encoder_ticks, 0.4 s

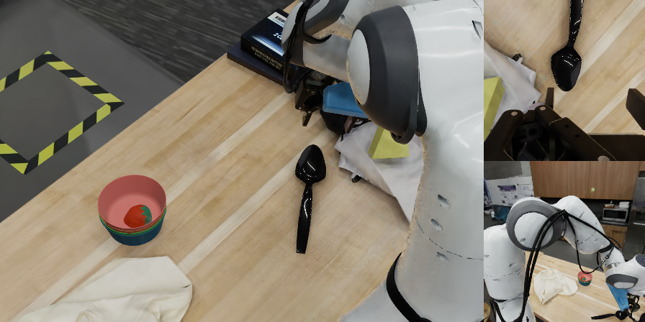R joints -32 4 -13 -138 26 147 -16, 388 -342 164, 23 8 -97, 75 63 23, 74. Camera -100 472 1157, 42 -50 -76, -77 -64 0
1686,2094,1905,475,2346,3722,1869,74

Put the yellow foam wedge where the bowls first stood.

1554,2221,1850,639,2456,3614,1637,74
